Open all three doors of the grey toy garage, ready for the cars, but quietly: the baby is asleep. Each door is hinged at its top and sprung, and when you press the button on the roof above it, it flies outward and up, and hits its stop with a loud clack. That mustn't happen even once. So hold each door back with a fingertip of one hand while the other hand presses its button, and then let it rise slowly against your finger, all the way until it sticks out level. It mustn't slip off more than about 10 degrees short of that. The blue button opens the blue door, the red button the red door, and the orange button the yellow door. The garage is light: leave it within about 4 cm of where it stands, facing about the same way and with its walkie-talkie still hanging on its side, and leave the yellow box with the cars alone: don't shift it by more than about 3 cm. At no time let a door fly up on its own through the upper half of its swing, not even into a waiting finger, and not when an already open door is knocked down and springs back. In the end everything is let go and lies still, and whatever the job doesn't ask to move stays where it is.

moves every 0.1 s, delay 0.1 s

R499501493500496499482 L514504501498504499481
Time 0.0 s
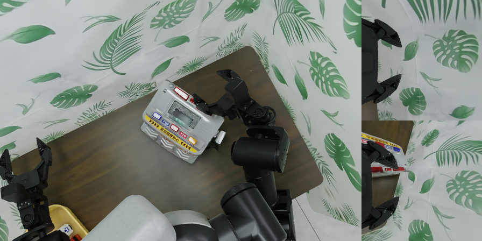C583 R513766316443558558572501569093e559756206 L375766271465527590593501536093e438757139

R499502487499492498482 L528508502496508498482
R500503483499491497466 L536510503495510498466e478494484
R500502484499491496474 L537510503495511498475e473493483
R500503483499491496484e526487495 L537512502494511499484
R500501489500494497495e521489496 L525507501496507499495
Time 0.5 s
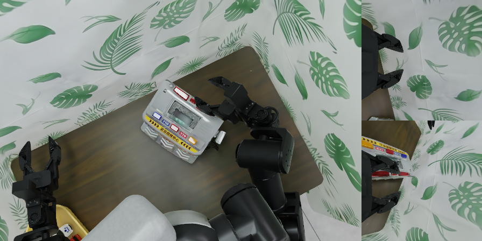C583 R512767309438561549562499579059e565753205 L389771272479535591597500522059e431756135

R503503488499494497480 L526506502497508499480
R500502484499491497481 L532509502496510499481e481496495
R501503483499491497485 L537511502495510498485e480496497
R501502489499494498494 L524507501496507499494
R501502488499494498480e516489497 L525506502497507499480
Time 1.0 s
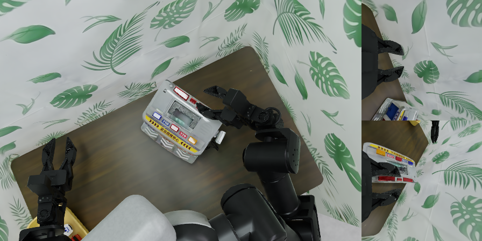C583 R512767303435565540550497586038e574749203 L403776272494543590600498508038e425754133

R500502485500491497481e519486496 L531509502496509498481
R502504483500491496486 L538511501495511498486
R501503488499494497495 L525506501497508499495
R500502488499494498480 L525507501497508499480
R500502485499491497481 L531511500496509498481
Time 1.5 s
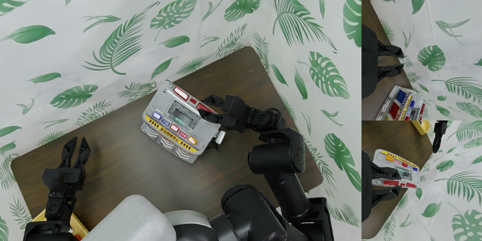C583 R512768296433568531539496592017e580744202 L417780273508549587600496494016e421754136

R501503482499490497488 L536513500495510498488
R502502488499494498500 L524509500496507499500
R502503488499495497500 L525508501496507498500
R501503485499492497500 L531512500495509498500
R501503483499490497500 L536514499495511498500
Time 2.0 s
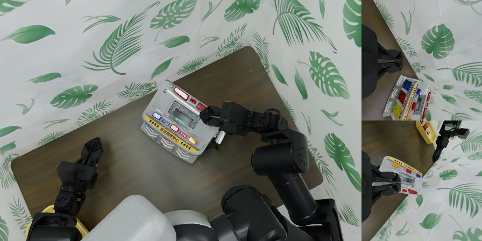C583 R512769289433571521525495597000e585740201 L432786272521555581598492480000e417755140

R502503489499494498500 L524510499497507499500
R502503488499494497500 L524510499497507499500
R502503484499491497500 L530513498495509498500
R502503483499490497500 L534515498494511498500
R503503489499494498500 L523510499497507499500
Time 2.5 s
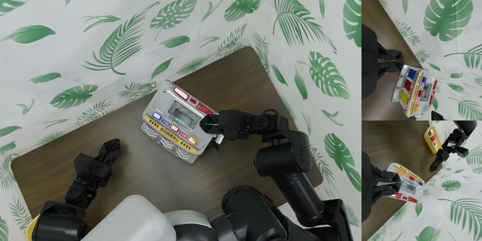C583 R512770282434574510510496599000e589736200 L446792271535561571593487466000e414756146

R503503489499494497500 L523510498497507498500
R503503485499492497500 L530515496495509498500
R503503483499491497500 L534517496495510498500
R503503488499494498500 L524511498497507499500
R503502489499494497500 L522512497496507499500
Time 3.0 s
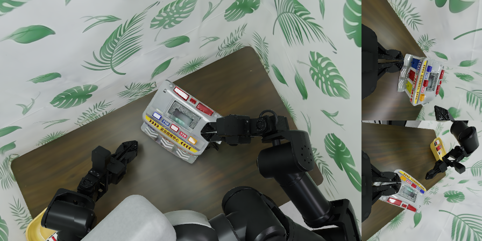C583 R513771274437577500496497600000e592731201 L461799270547564560586481453000e413757154

R504503485499492497500 L528515496495509498500
R503503484500491497500 L531517495495510498500
R503503489499494497500 L522513496497507499500
R503502491499494498500 L518511497497506499500
R502502490500494498500 L517511496497506499500
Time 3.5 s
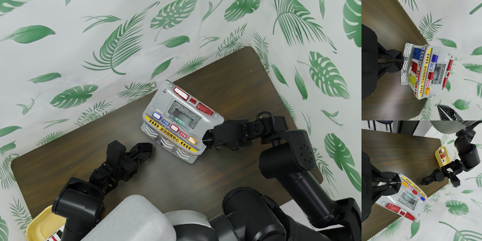C583 R514772269440580492484498599000e595728201 L472806268556567549579475444000e412758161

R503502491499496498500 L515509496498505499500
R502501493499496499500e508490503 L512508497498504499500
R502501494500497499500e508490503 L510507498498504499500
R503502496500498498500 L508505499499503500500
R501501496500498499500 L506504498499502500500
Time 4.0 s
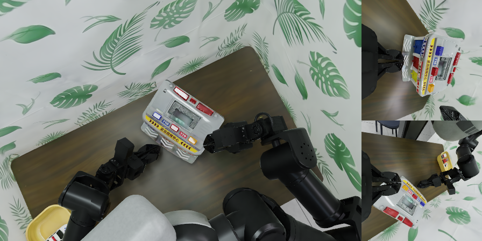C583 R515773265443581488478499597000e598725202 L478810266561567542574471439000e412758165

R501501497500498500500 L506503498
R501501496500498499500 L505503499499502500500
R502501497 L506503499
R501500497499498499500 L505503499499502500500
R501500497e505494503 L505503499
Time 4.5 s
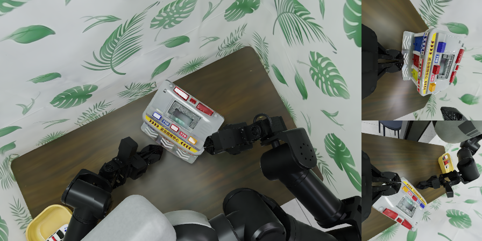C583 R515773264444582486475499597000e598724202 L481811265562568539572470438000e412758166

Re504494502 L502502500
hold
hold
hold
R493502504 L515500497501502498500
R486503509 L530500493502503496500
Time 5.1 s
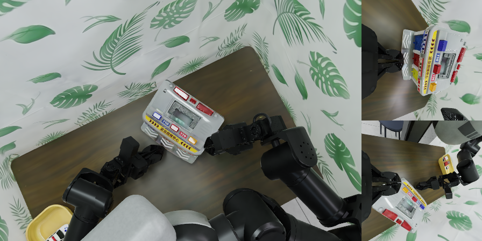C583 R515773264445582485474500597000e600723206 L483812265563567539571470437000e414758167

R483503511 L538501490502504494500
R483507511 L538502493502504495500
R482510511 L537502497502503495500
R486509509 L531500499502503496500
R491512506 L520501501501502498500
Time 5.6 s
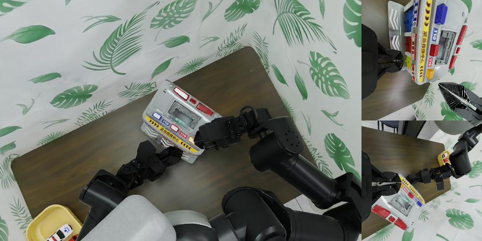C583 R507777269445582485474500597000e600725216 L500812263570560538565467432000e418760167

R494516504 L514500506501502498500
R497514501 L508499505
R499510500 L502500502
R500508500 Le492498503
R500508500 Le491498504
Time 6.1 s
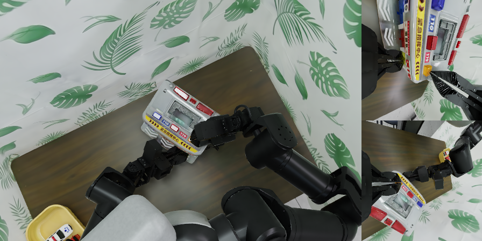C583 R505782270445582485474500596000e599727219 L505812264573558537563466430000e421760169

R501505500 L497501498
R501502500 L497500496
R501500500 L496498494
L495496493
R501496500 L495494492
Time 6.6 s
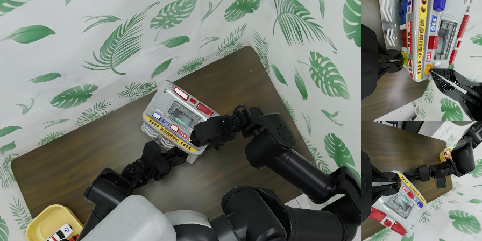C583 R505784270445582485474500596000e599727219 L503812263573558537562467429000e418760168

R501492500 L494493492
R500488500 L493492492
R499486500 L493491492
R499487501 L494489492
R499488501 L495488492
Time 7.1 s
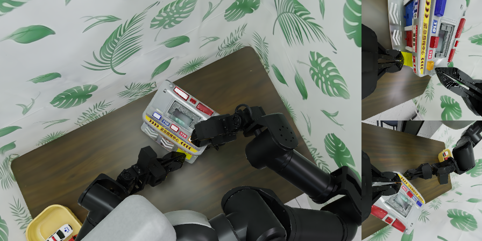C583 R505779270445582485474501597000e599727219 L500808258573558536562466430000e415759164

R500493500 L495486493
R499497500 L495485494
L496484496
L497484497
L498485498
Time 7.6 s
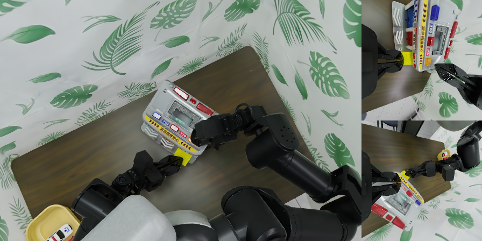C583 R505777270445582485474500597000e599726220 L498802255573558536563466430000e413758161

L499485499
L500486499
L501487501
L502488502
L502489502
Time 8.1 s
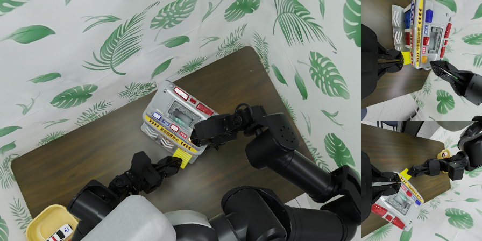C583 R505777270445582485474500597000e599727220 L497796254572559536563466430000e413758162

Re498503497 L502492502
Re498503497 L502493502
L502493502
L502493502
L502493502
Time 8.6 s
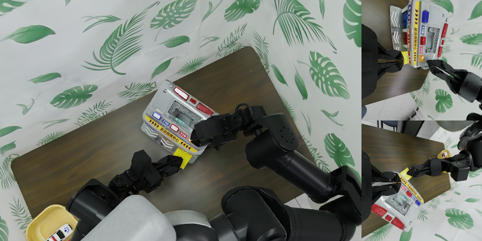C583 R505777270445582485474500596000e599727220 L498793255572558537563466430000e414759163

L502493502e494498505
L502492502e494498506
L500496501
L501498499
L501499500
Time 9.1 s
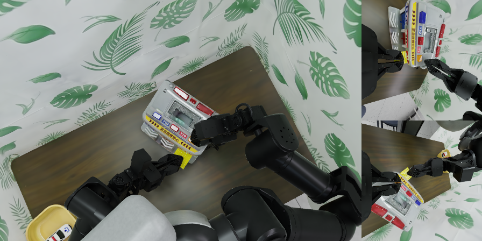C583 R505777270445582485474500597000e599727219 L498791256572558537563466430000e414759165

L502499500
L501499499
hold
hold
hold
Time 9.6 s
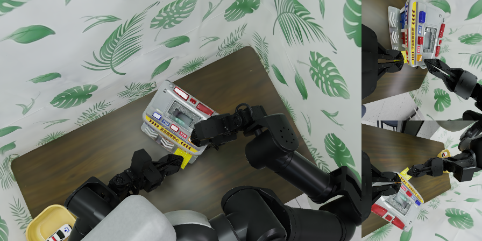C583 R505777270445582485474500597000e598728220 L498790256573558537563466430000e413758165

hold
R495500504 L490498507500498500500
R490499508 L479495514500497500500
R488499510 L469499519501495500500
R487500509 L465504519500495500500
R489500507 L470507513499496501500
R490500507 L480518512500496501500
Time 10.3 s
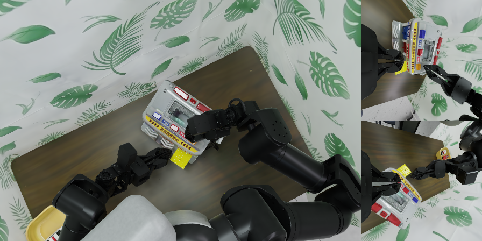C583 R500777274445582485474500596000e597729228 L487790262571558541566466433000e410757165

R489501509 L490530510500496500500
R490501508 L494532504498496500500
R490502508 L503530506499497500500
R489503508 L509531512500496500500
R490503507 L512529510499497500500
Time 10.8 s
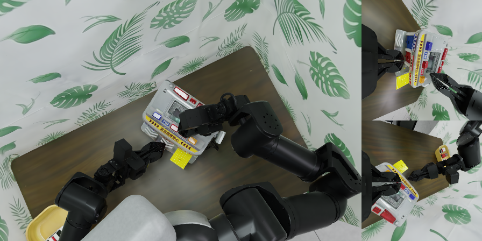C583 R495777277445582485474500596000e594731235 L483802269567558547571467438000e410757164

R491505507 L513522511498497500500
R491507508 L513518515499497500500
R494509506 L511510513
R496509503 L507506508
R499509501 L502502505
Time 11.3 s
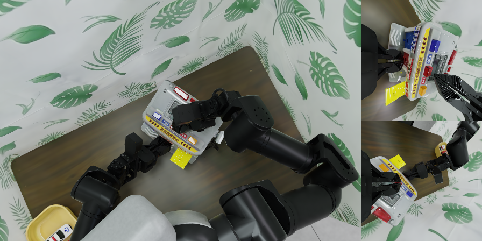C583 R490780280445582485474500596000e591732240 L489812274565558549574466441000e417759168

R500509501 L501501502
R501509501
R501509500 Le494498501
R501505500 L498500498e492498499
R501503499 L495501495
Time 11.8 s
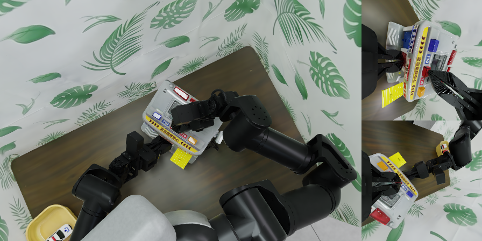C583 R490783281445582485473500596000e591733240 L490812275565558549574467441000e416759169

R501501500 L496498494
R501500500 L496497493
R501496500 L494495492
R501492500 L494494491
R501488500 L494493491
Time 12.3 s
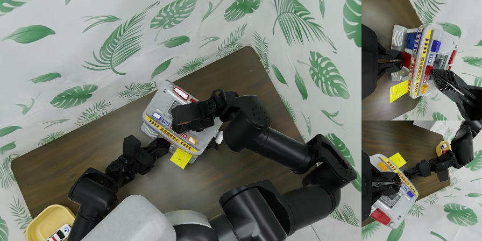C583 R490783281445582485474500596000e591733240 L487811272565558548574467441000e414758166

R501487500 L494492492
R500487501 L493490492
R500489501 L493488492
R500493501 L494487493
R501498501 L495485494
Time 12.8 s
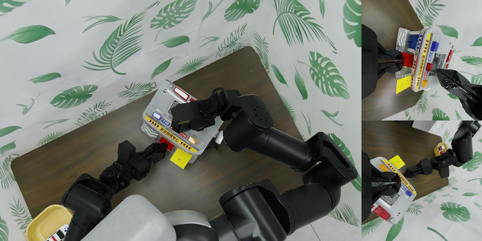C583 R490777281445582485474500596000e591732242 L484806267565558548574467441000e411758162

R501500500 L496485495
L497485497
L498485498
L498485499
L499487500
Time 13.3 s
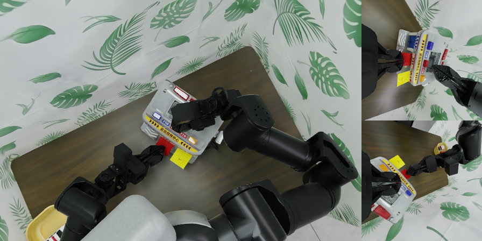C583 R490777281445582485474500596000e591732242 L483799265565559548574467441000e410757161

L500488501
L502488502
L502489503
L501493502
L501494502
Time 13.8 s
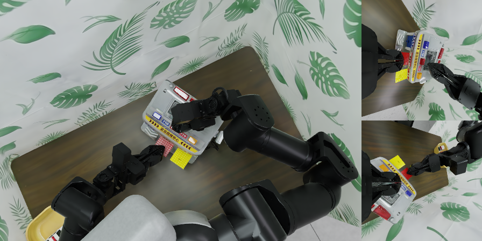C583 R490777281445582485474500596000e591732242 L483794265565559548574467441000e410757162

L501494502
L501493503
L501493503
L501493503
L502493503
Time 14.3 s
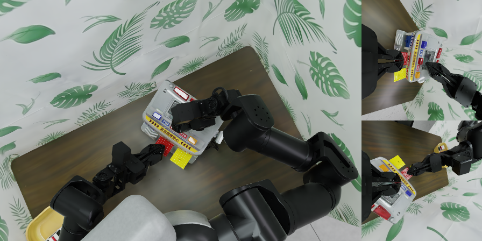C583 R490777281445582485474500596000e591732242 L483792266565559548574467441000e411758163

L501495502
L501497501
hold
hold
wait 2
R495499504 L490496508500498500500
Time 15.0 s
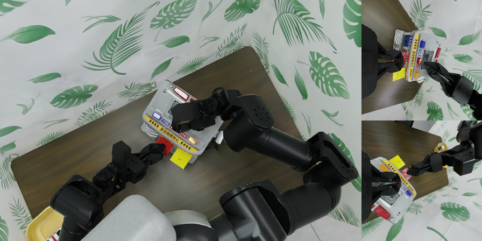C583 R490777281445582485474500596000e591732243 L483791266565558548574467441000e411758164

R490499507 L479494515
R488499510 L470498520501498502500
R488499509 L467504520501498502500
R490499508 L472506516500498502500
R489500508 L481519513500498502500
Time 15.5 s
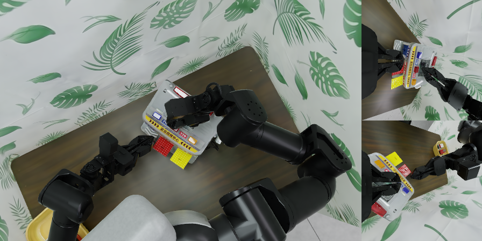C583 R486777284445582485474500597000e587733248 L473790274563559551576468443000e407756167

R488501509 L490530511500498502500
R489501508 L495532505
R490501508 L503530506499499501500
R489502509 L508532510500498502500
R490502508 L512530507
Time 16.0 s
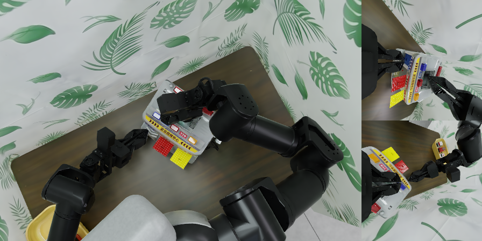C583 R481777287445582485474500596000e583734253 L468802280559560554579471446000e407756169

R490504508 L513523509
R489507508 L512520513500499501500
R492508506 L511512511
R495508503 L509507506
R498509502 L503503504
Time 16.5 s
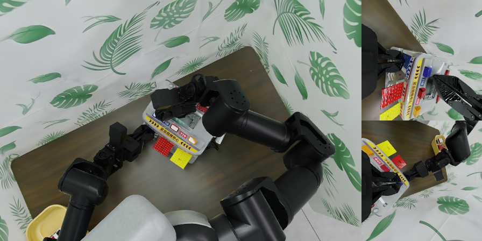C583 R477781290445582485474500597000e579736256 L474812286557561555580472447000e412758173

R498509501 L501502501
R499508500 L500502499
R500508499 L500502499
R500505500 L499501497e493498500
R500503500 L497501495e491497498
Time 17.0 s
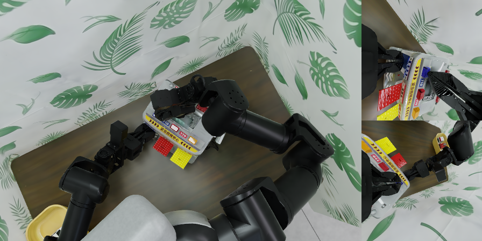C583 R476783291445582485474500596000e579736255 L474812286558561555580472447000e412757173

R500501500 L495500493
R500500500 L496497493
R500496500 L495495492
R500492500 L493494491
R499487500 L493492491
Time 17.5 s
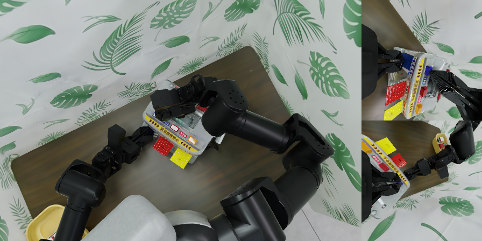C583 R476783290445582485474501597000e579736255 L472810282557561555580472447000e409756171

R499485501 L493491491
R499486501 L493489492
R499487501 L493489492
R499492501 L494487493
R499496501 L494485493
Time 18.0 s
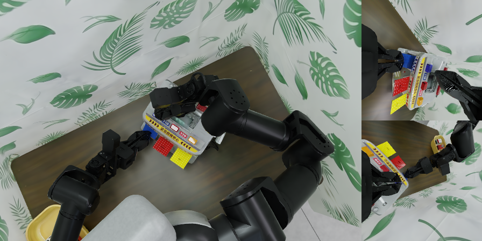C583 R476778291445582485474500597000e579735257 L469806278558561555580472447000e406756167

L495484495
L496485496
L498485498
L498485499
L499486500
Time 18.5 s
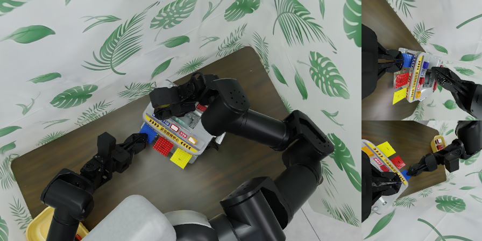C583 R476777291445582485474500597000e579735257 L468799276557561554580472447000e404755166

L499487501
L500488502
L501489503
L501492502
L501493502
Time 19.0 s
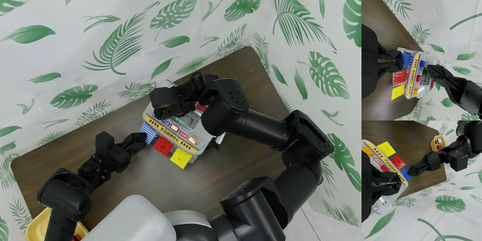C583 R476777291445582485474500596000e579735257 L468794276557561555580472447000e405755167

L501494502
L501493502
L501493502
L501493502
L501493503
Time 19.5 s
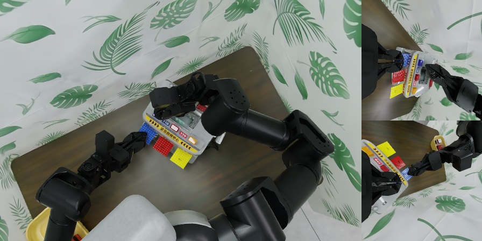C583 R476777291445582485474500596000e579735257 L468792277557561554580472447000e405755168

L500496502
L500497501
hold
hold
hold
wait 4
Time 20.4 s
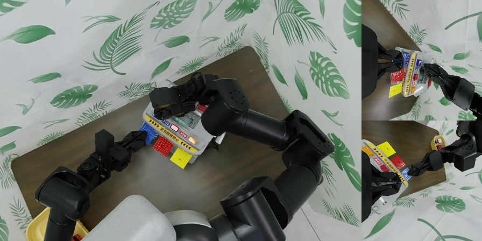C583 R476777291445582485474500596000e579735257 L468791277557561555580472447000e406755168

R506493496500500500514 L497491499501498497514
R513487491500500500510 L495483498502495494510
R517483489500500500535 L491478498503493493535
R518481488500500500529 L489476497504493492529
R518479488500500500540 L487475497504493491540
R518478488500500500536 L485477495504493491536
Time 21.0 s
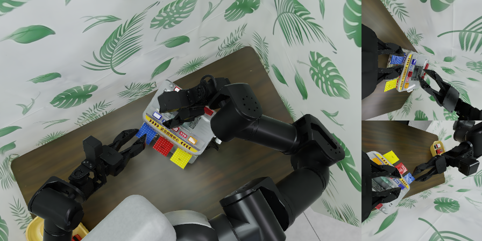C583 R483768286445582485473500596034e584732254 L465780276559551563581465452034e408756161

R515480491500501500540 L485480495503494493540
R512483493500501500540 L487485495502495494540
R506491496500500500528 L492492498502497497528
R502498499501500500516 L497498499501499499515
R501501499500500500506 L499501499500500500505
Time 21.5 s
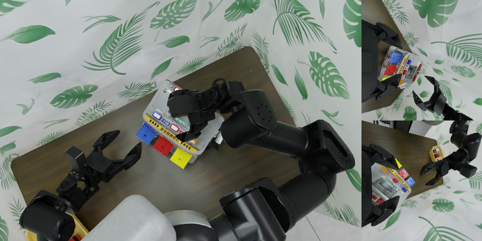C583 R488760282444582485473500596092e588730252 L460772275558542570581459457092e410756152

hold
hold
hold
hold
hold
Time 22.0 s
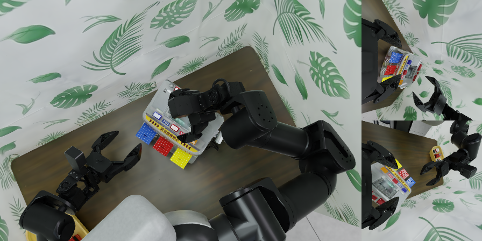C583 R489760282444582485473500596093e588730251 L460773275558542570581459457093e410756152

hold
hold
hold
hold
hold
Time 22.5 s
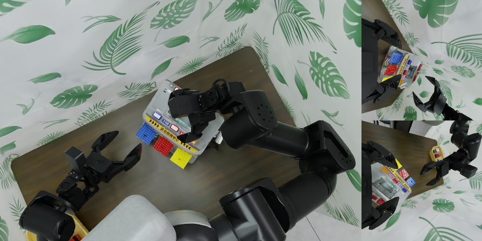C583 R489761282444582485474500596093e588730251 L460773275558542570581459457093e410756152

hold
hold
hold
hold
hold
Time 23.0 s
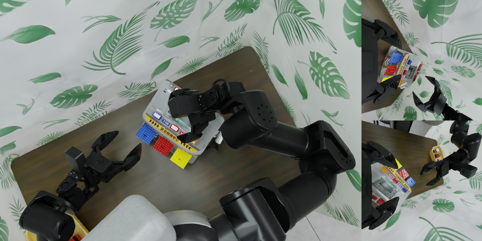C583 R489761282444582485474500596093e588730251 L460773275558542570581459457093e410756152

done
